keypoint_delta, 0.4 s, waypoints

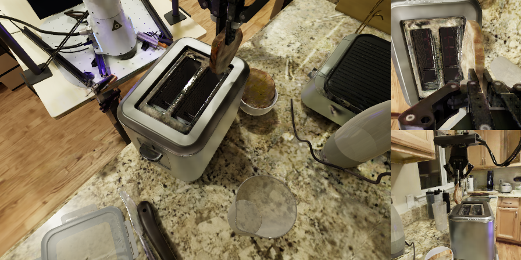R 46 231 284, 3 99 -13, 82 -10 -57, 12. Camera 549, 0 89 46, 100 0 0

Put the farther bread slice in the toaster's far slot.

R464504480509501499504501509
